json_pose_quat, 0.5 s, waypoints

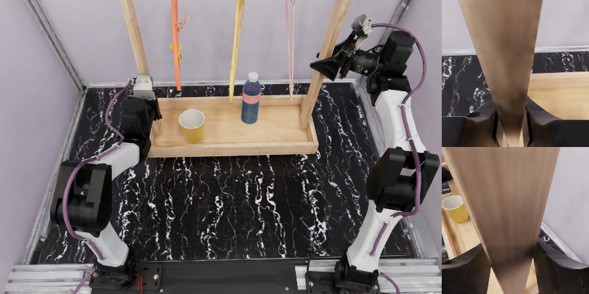R 541 -221 343, 48 88 -2, 88 -48 -2, 45. L 510 280 188, 99 4 -13, 3 -100 -1, 17. Camera -148 18 946, 54 3 -84, 4 -100 -1
{"right": {"position": [0.541, -0.221, 0.343], "rotation": [0.362, -0.617, -0.361, -0.598], "gripper": 0.045}, "left": {"position": [0.510, 0.280, 0.188], "rotation": [0.016, -0.753, -0.009, -0.658], "gripper": 0.017}}

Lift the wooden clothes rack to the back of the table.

{"right": {"position": [0.529, -0.221, 0.327], "rotation": [0.374, -0.604, -0.373, -0.596], "gripper": 0.002}, "left": {"position": [0.521, 0.285, 0.173], "rotation": [0.039, -0.709, -0.015, -0.704], "gripper": 0.000}}
